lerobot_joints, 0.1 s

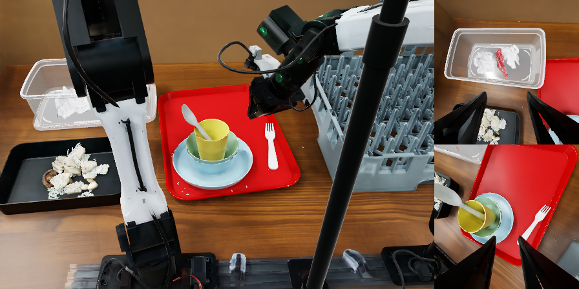R joints 41 100 77 -39 -4 16, 307 47 141, 29 37 -88, 48 -85 -20, 38. L joints 19 101 87 -42 -1 12, 436 390 196, 53 17 -83, 16 -98 -10, 65. Camera -335 164 626, 75 -3 -67, -4 -100 0
{"right_j1.pos": 41.4, "right_j2.pos": 99.9, "right_j3.pos": 76.8, "right_j4.pos": -38.7, "right_j5.pos": -3.9, "right_j6.pos": 15.7, "right_grip.pos": 40, "left_j1.pos": 18.8, "left_j2.pos": 100.9, "left_j3.pos": 86.7, "left_j4.pos": -42.4, "left_j5.pos": -0.6, "left_j6.pos": 11.5, "left_grip.pos": 68}

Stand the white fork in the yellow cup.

{"right_j1.pos": 39.6, "right_j2.pos": 110.8, "right_j3.pos": 91.5, "right_j4.pos": -53.7, "right_j5.pos": 0.3, "right_j6.pos": 28.2, "right_grip.pos": 41, "left_j1.pos": 18.8, "left_j2.pos": 99.6, "left_j3.pos": 85.6, "left_j4.pos": -42.1, "left_j5.pos": -0.8, "left_j6.pos": 11.2, "left_grip.pos": 69}
